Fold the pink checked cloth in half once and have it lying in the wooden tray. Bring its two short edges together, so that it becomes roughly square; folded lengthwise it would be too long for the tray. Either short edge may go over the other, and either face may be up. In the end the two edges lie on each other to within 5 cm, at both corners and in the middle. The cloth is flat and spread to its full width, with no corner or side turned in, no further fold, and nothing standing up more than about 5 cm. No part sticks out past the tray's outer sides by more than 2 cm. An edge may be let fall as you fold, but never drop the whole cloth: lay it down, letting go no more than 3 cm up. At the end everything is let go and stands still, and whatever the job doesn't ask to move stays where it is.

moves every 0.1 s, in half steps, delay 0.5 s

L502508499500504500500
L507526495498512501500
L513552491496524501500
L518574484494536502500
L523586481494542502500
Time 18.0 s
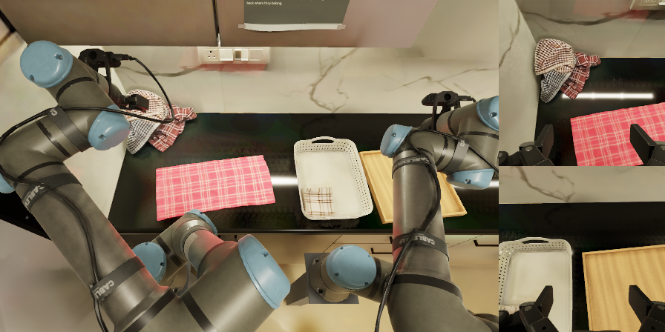C560 R628673382497589546600502502087 L421645383502587549600498500087

L525588480497544502500
L526580481498540501500
L523566484500534500500
L516542488500522500500
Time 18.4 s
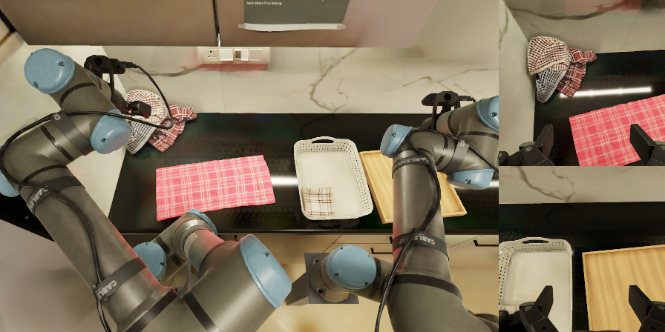C560 R628673382497589546600502502087 L422651382506588547600498490087

L507520495500510500500
L502506499
hold
hold
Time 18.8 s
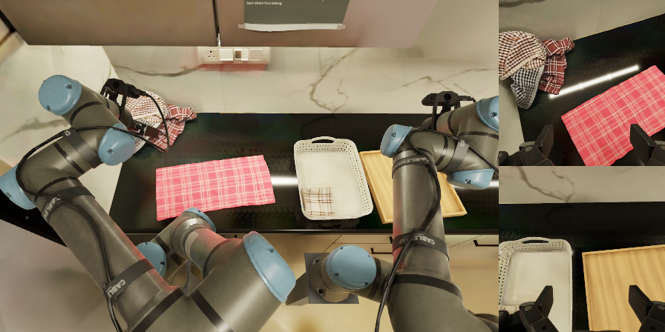C560 R628673382497589546600502502087 L426666379517589542594499465087

hold
L500506507500504500500
L506524525500514500500
L516552553500530500500
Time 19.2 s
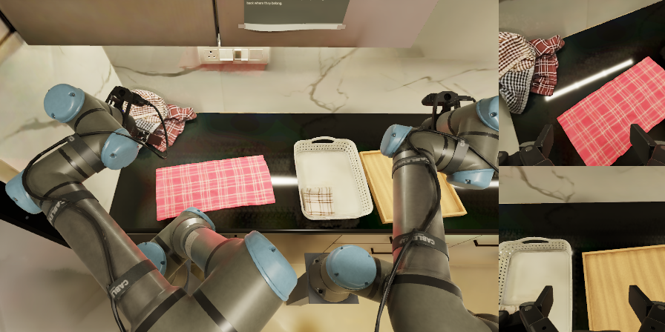C560 R628673382497589546600502502087 L428670378519589541591499458087

L531584578500546500500
L554614592500558500500
L579642593500564500500
L605662582500568497500
L627674564500570497500
L641676542502570496500
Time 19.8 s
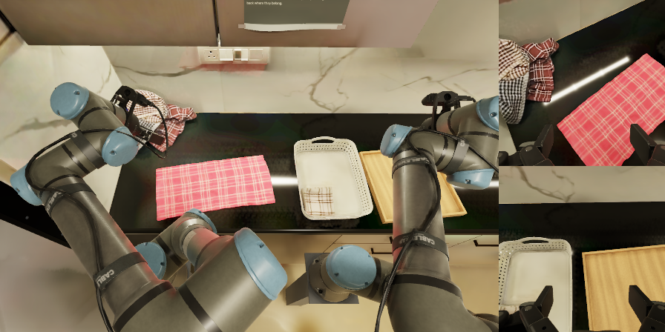C560 R628673382497589546600502502087 L429675384524589538585499448087

L640666517503564498500
L628644497502554496500
L603612485500542497500
L566572485499526498500
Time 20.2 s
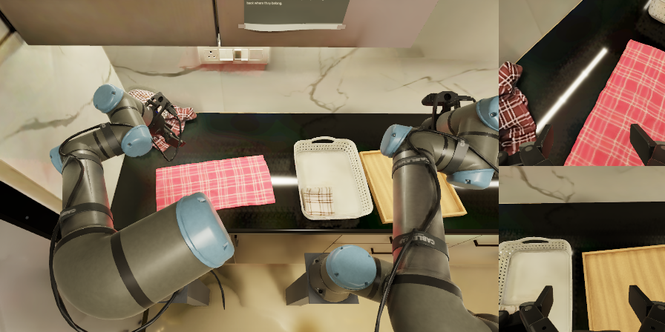C560 R628673382497589546600502502087 L444701400537589526558499419087

L529532492500512500500
L506508498
hold
hold
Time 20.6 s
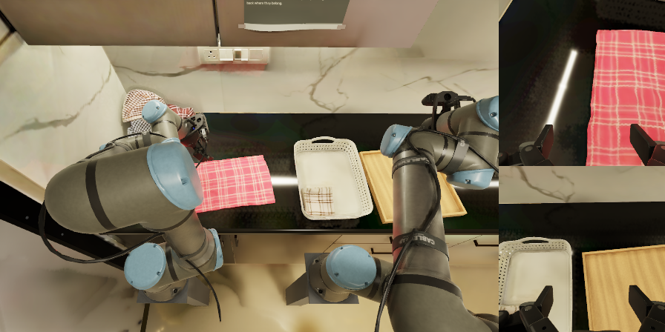C560 R628673382497589546600502502087 L468730403546588511523500403087

hold
R490504507500496500500
R462516522497488500500
R420534543494474499500
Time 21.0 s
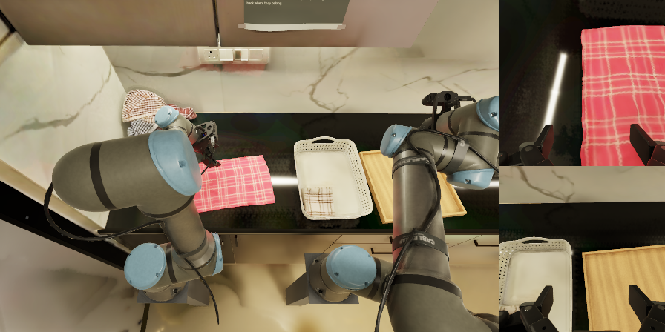C560 R628673382497589546600502502087 L474736402547588507515500401087

R378552556492462499500
R341566560490452497500
R314576552489446495500
R297580540490442493500
R292580519490440493500
R298576500490440493500
R314570481491446491500
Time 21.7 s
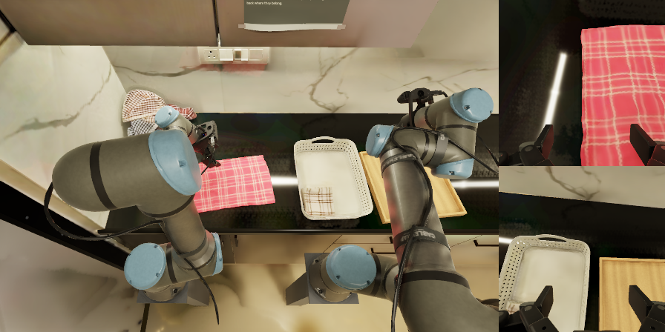C560 R612680390490590542598502520087 L474736402547588507515500401087

R344560471493454493500
R382546469495464493500
R429530480498478497500
R467514489499490498500
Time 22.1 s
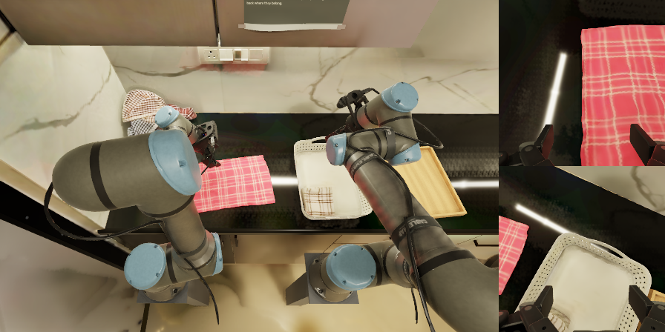C560 R575694396480593530585501553087 L474736402547588507515500401087

R493504497
hold
hold
hold
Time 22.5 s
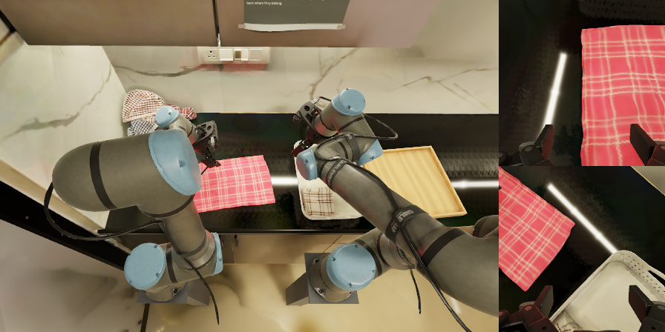C560 R549704391477595520567500574087 L474736402547588507515500401087

R487504499500496500500
R454518494499486498500
R404536480498470494500
R362556459496456491500
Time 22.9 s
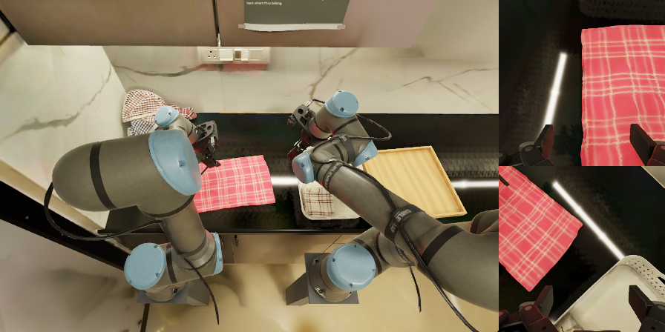C560 R546705390477595519565500576087 L474736402547588507515500401087

R333570435495444489500
R321580412493438487500
R321584387495434486500
R334584371498434487500
R356580364499438488500
R385570373499446488500
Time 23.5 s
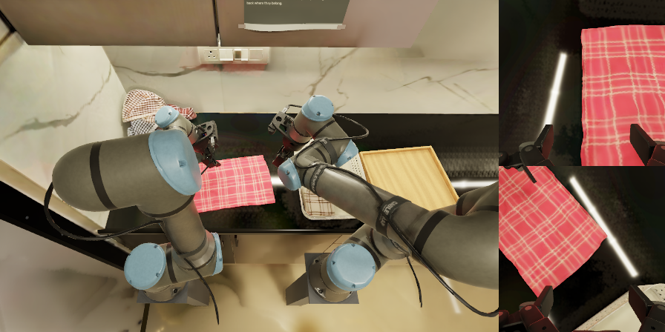C560 R528712386477597513548499587087 L474736402547588507515500401087

R418554396500458490500
R451534432500474493500
R478516469500488497500
R497506492
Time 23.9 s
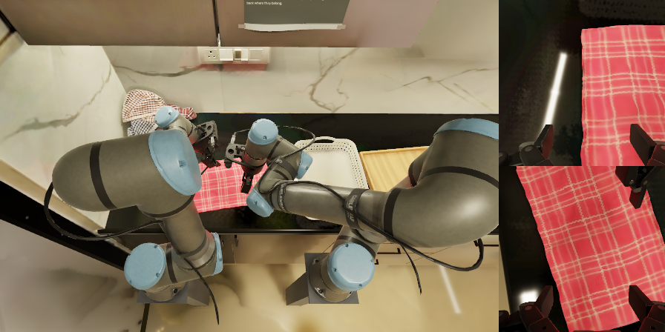C560 R497727365482598502510500600087 L474736402547588507515500401087

hold
hold
hold
hold
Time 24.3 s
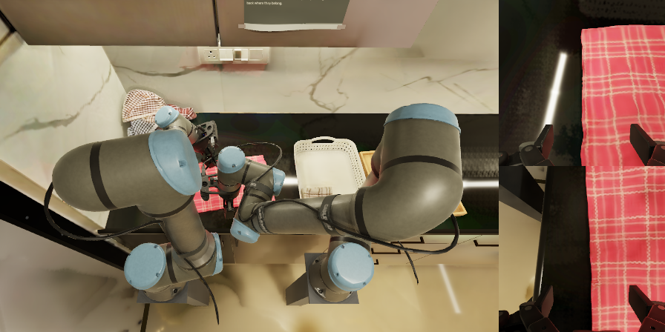C560 R483736348488599498485500599087 L474736402547588507515500401087

R501508504500498500462 L500508503500498500462
R502516506500498500462 L499516506500498500462
R503522508500498500463 L497520507500496500464
R503520508500498500477 L498518504500498500482
R503518508500498500492 L498516504
R502516506 L498516504
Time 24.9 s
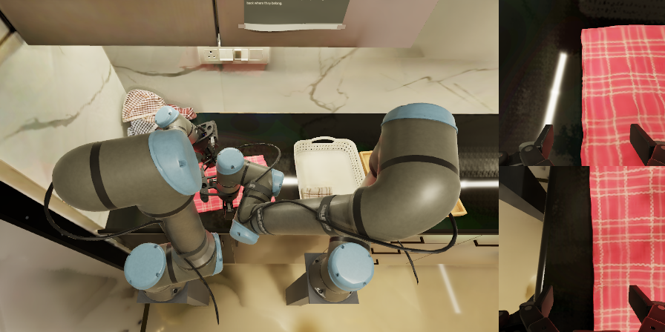C560 R483736348488599498485500599087 L474736402547588507515500401086

R502512503 L500510503500498500500
R501510502 L500510503
R501512502 L500510500
R501514502 L499512498
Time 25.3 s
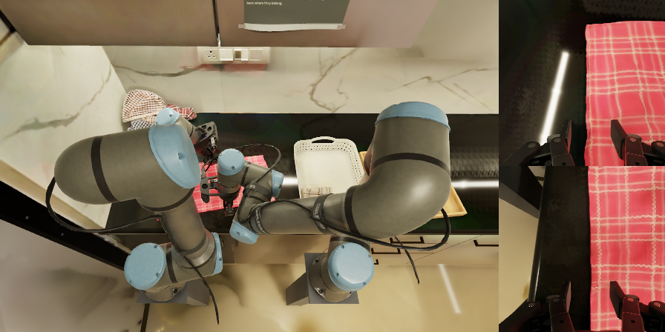C560 R483740349488599498483500599050 L474739403547588508517500401049

R501512502500498500500 L500510497
R502510499 L500510500
R502510499 L500510500
R502510499 L500508500
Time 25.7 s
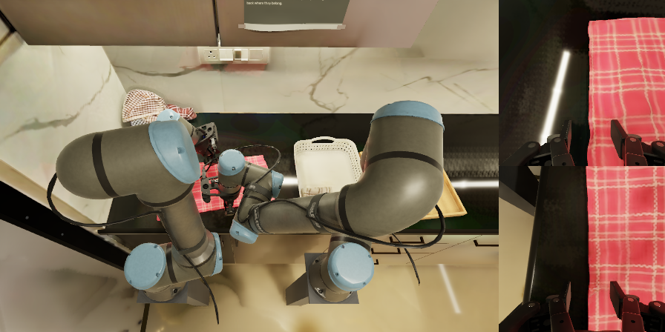C560 R483742350488599498483500599050 L473741404547588509518500402049

R500508500 L500506500
R500508500 L500506497
R501506502 L500506497
R501506502 L500506497
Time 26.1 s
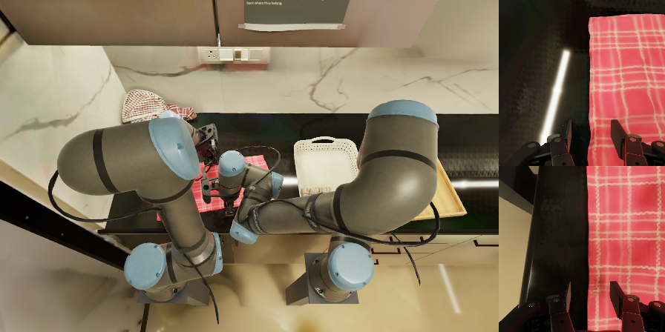C560 R483744350488599498482500598050 L473743404547588509518500402049

R501506502 L500506500
R500508500 L500508500
R502508499 L500508500
R502506499 L500506500
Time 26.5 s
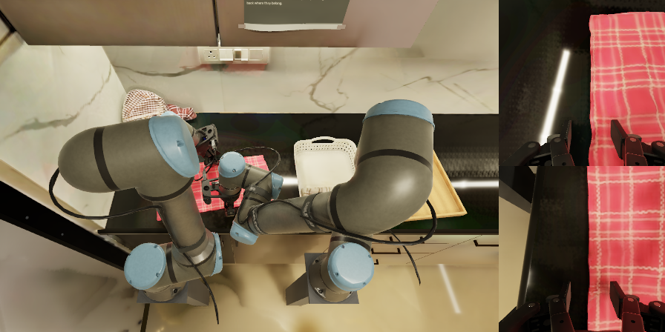C560 R483745350488599498482500598050 L473744404547588509518500402049

R500506500 L500506497
R500506500 L500504497
R500506500 L500506497
R500506500 L500506500
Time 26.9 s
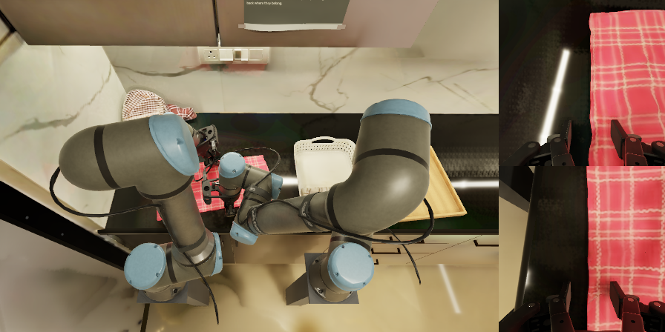C560 R483746351488599498482500598050 L473745404547588509518500402049

R500504500 L500504500
R502504499500500500460 L500502497499498498460
R502502499499500498460 L500502497499498498460
R502502499499500498460 L500502497500498500460
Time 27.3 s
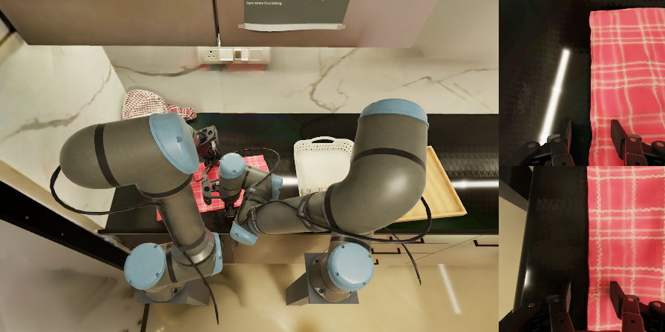C560 R483747350488599498482500598050 L473746404547588509518500402049

R505504497499500498464 L498498494498500501469
R506500498499500498478 L498500497500500500486
R503500500500500500490 L499498491498500501491
R503498500499500498491 L499500498500500500491
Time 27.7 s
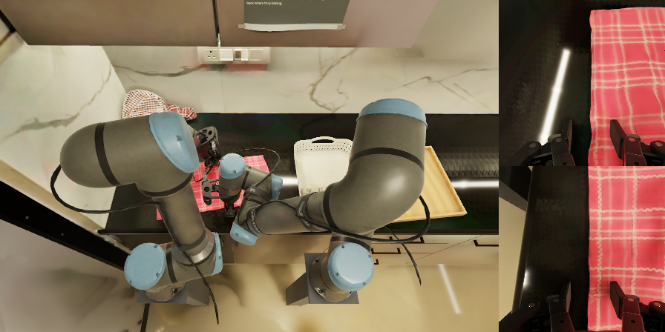C560 R483747351487599498482499598043 L473746404547588509518500402039

R502500499500500500491 L499500498500500500491
hold
hold
hold
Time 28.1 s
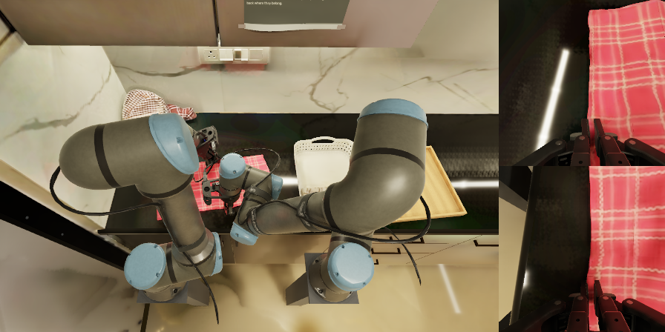C560 R483747351488599498482500598009 L473746403547588508518500402009

hold
hold
hold
hold
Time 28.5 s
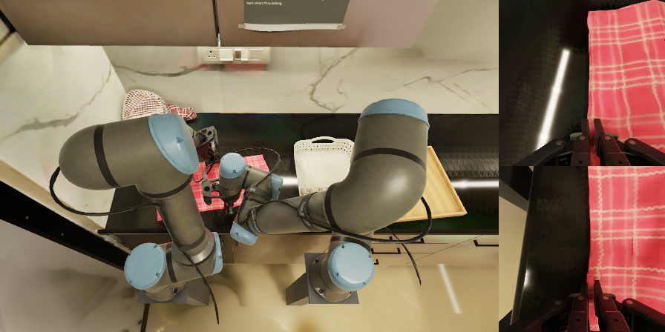C560 R483747351488599498482500598009 L473746403547588509518500402009

hold
R500488500 L500488500
R500476500 L500476500
R498466501502498499491 L500466503500498497491
R498464501 L499464506
R498464501503498498491 L499464506
R498464501 L501464504
R496466501 L500464503500500497491
R497466500502500499491 L501464504
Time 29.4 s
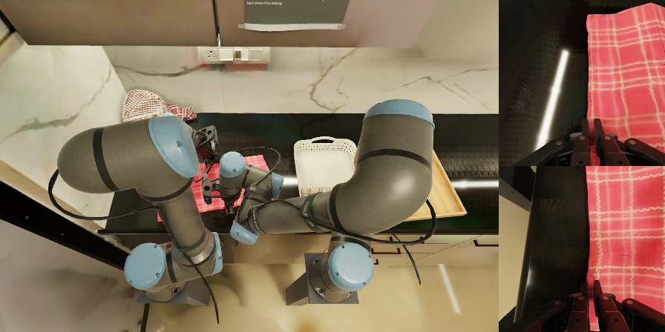C560 R484744350488599498482500598009 L473744403547588508518499402009

R497476500 L499476506
R498474501 L501476504502498499491
R500472503502500499491 L500474503502498496491
R500464503503498498491 L500464503
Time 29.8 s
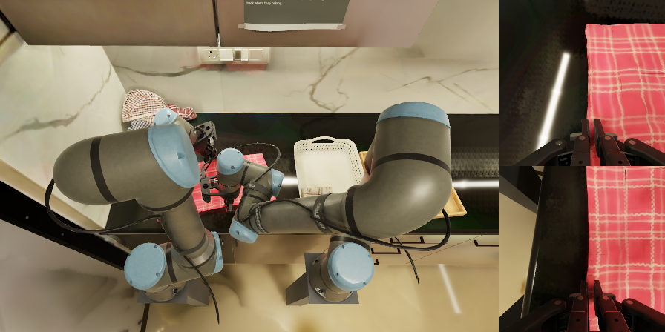C560 R484738350490599499481499598009 L473738403548587509519499402009

R500466503 L500464503
R498466501504498499491 L500464503500498497491
R500464503 L500464503
R500464503503498498491 L499464506501498494491
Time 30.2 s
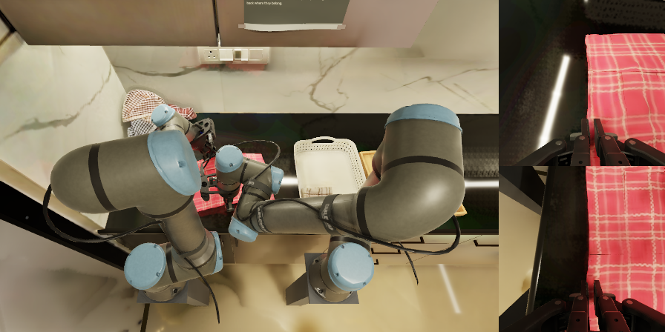C560 R484734350491600500481499598009 L473733403549586509519499402009

R500464503 L501464504
R498476501 L500476503
R498476501502498499491 L500476503502498499491
R501474502 L500472503500498497491
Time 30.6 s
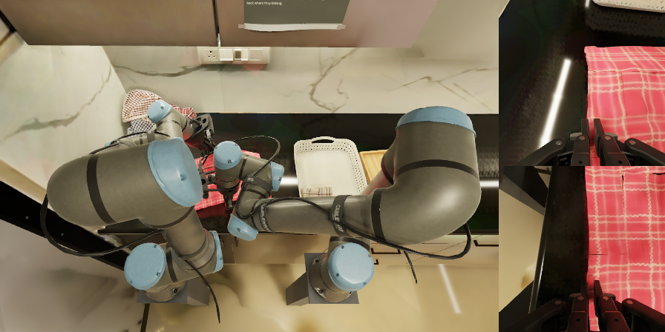C560 R485728350492600501480497598009 L473727403551585509520499402009

R502464503503496498491 L501464504502496496491
R504464502 L501464502501496494491
R502464503503496498491 L501464502
R504464502 L501464502499498496491
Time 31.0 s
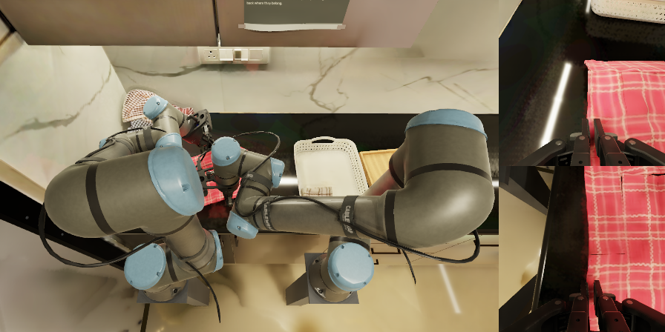C560 R485723350494600502479496598009 L473722403553584510521499402009

R501466502503496498491 L501464504500498497491
R503466500 L500466503502496496491
R501476502 L500476503
R504476502502496499491 L501476502500498497491
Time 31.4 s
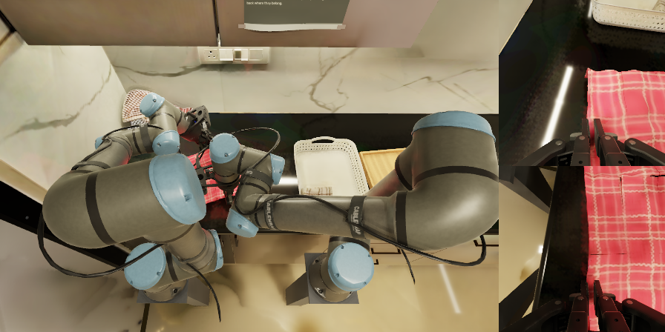C560 R486717351495600503477496597009 L473717403554583511523498403009

R505474504502496496491 L503476500499498496491
R507466503503494498491 L504466502499496496491
R507466503503496498491 L504466502501494494491
R508466501503494498491 L504464502501496494491
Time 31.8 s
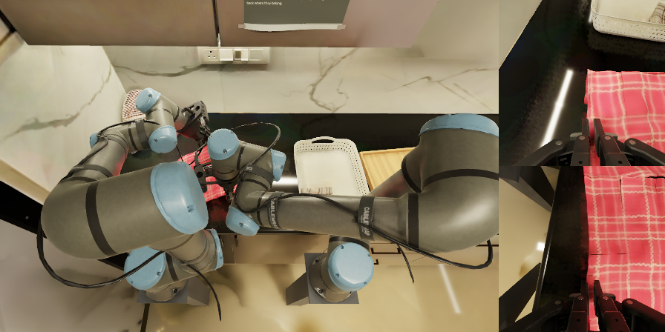C560 R487712351497600505475495597009 L473711403556582512524498403009

R508464504502496496491 L503466500501496494491
R508464504503496498491 L503466500
R507466503503496498491 L503466500500494497491
R504478502 L502476503
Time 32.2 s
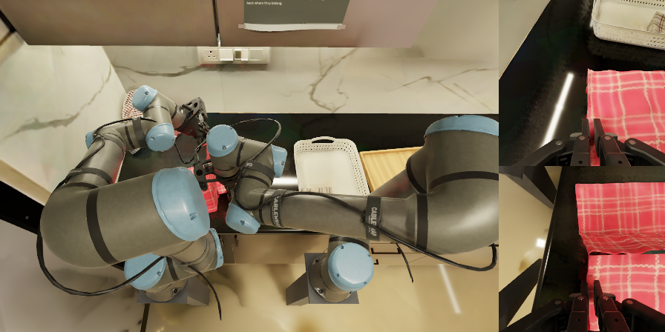C560 R488707351499600506473494596009 L473706403557581513526497403009

R506478501502496499491 L504478502502496496491
R510476503502496499491 L506476501501496494491
R514468502502494499491 L507468500501496494491
R514468502502494496491 L507468500499494496491
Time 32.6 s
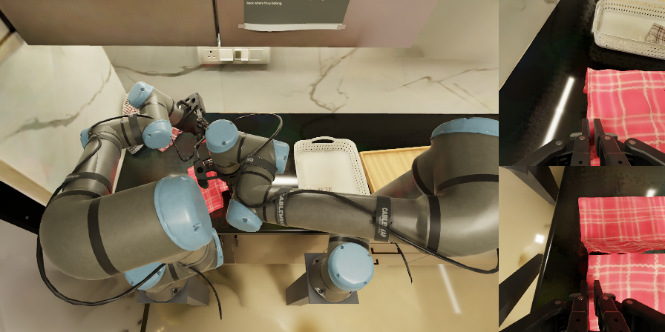C560 R490701351501600507470493595009 L474701403559579514528496404009

R514468502502494496491 L509468499499496496491
R514468502502494496491 L509468499501494494491
R514468502503494498491 L507468500501494494491
R514468502503494498491 L507468500501494494491
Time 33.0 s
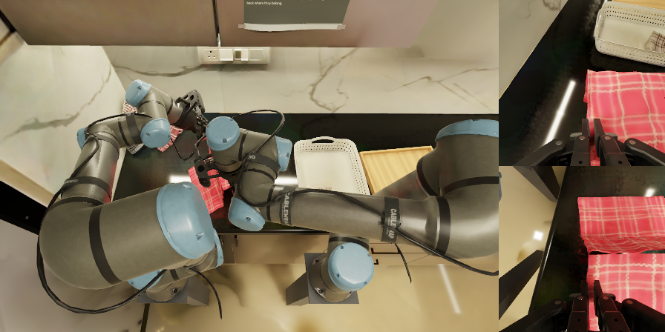C560 R492697351502600508468493594009 L474696403561578516531496405009

R508478501 L504480499
R503490500 L503488500
R498498501
hold
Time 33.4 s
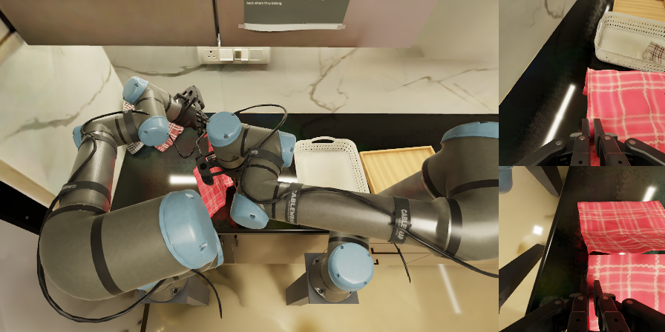C560 R495692351505599510464493593009 L476691402562576518533495406009

hold
hold
hold
hold
